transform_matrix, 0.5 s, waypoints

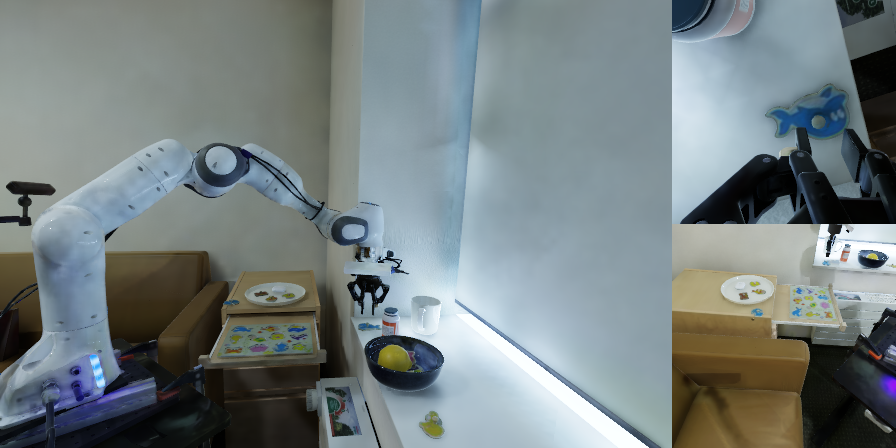R 671 -312 92, 0 1 -100, -39 92 1, 31. Camera -204 -851 506, 79 60 -13, 61 -79 0
matrix: -0.920 -0.391 -0.004 0.671 -0.391 0.920 0.008 -0.312 0.001 0.009 -1.000 0.092; gripper: 0.031

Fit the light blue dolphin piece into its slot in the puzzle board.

matrix: -0.922 -0.386 0.012 0.669 -0.386 0.922 -0.008 -0.310 -0.008 -0.012 -1.000 0.057
